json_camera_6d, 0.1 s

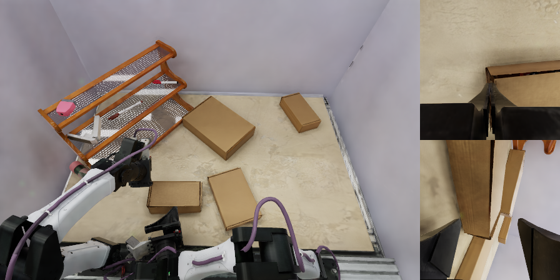R -117 258 778, -22 -56 80, -3 -81 -58, 77. L -218 150 850, 14 14 98, 99 -7 -13, 0. Camera 856, 0 -56 -83
{"right": {"position": [-0.117, 0.258, 0.778], "rotation": [-0.974, 0.155, -0.164, -0.031, -0.813, -0.581], "gripper": 0.077}, "left": {"position": [-0.218, 0.150, 0.850], "rotation": [-0.052, -0.988, 0.144, 0.989, -0.071, -0.127], "gripper": 0.000}}

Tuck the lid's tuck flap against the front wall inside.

{"right": {"position": [-0.117, 0.257, 0.778], "rotation": [-0.974, 0.155, -0.164, -0.031, -0.813, -0.581], "gripper": 0.078}, "left": {"position": [-0.218, 0.157, 0.855], "rotation": [-0.041, -0.985, 0.167, 0.990, -0.062, -0.123], "gripper": 0.000}}
